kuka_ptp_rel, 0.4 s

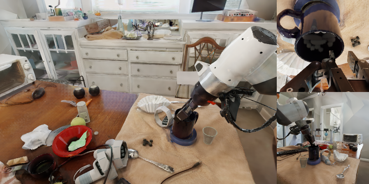R joints 13 0 -13 -151 -74 179 78, 488 76 137, 46 -2 -89, 8 100 2, 30. Camera 384 532 507, 45 -73 -51, -85 -52 -1

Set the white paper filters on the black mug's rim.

PTP_REL {A1 11.63, A2 4.10, A3 -8.67, A4 7.66, A5 42.71, A6 -9.33, A7 -43.99}
GRIP(30.3)
